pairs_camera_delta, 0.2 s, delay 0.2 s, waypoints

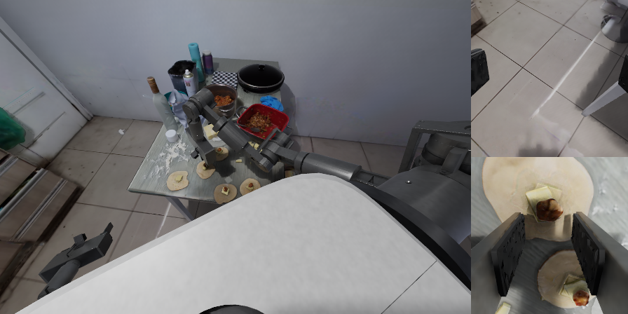R -146 19 787, 0 54 84, -60 -67 43, 33. L -586 318 678, -34 -18 92, 89 -37 26, 94. Base. Head -27 55. Camera 715, 0 -57 -82

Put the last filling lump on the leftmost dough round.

R: position x=+50 y=-73 z=-34 rotation rx=+5.0 ry=+0.9 rz=+0.0 grip=+1 | L: position x=+0 y=+0 z=+0 rotation rx=+0.2 ry=-0.2 rz=+0.1 | base forward=+0 left=+0 turn_left=+0.0 | head pan=+0.2 tilt=-0.1
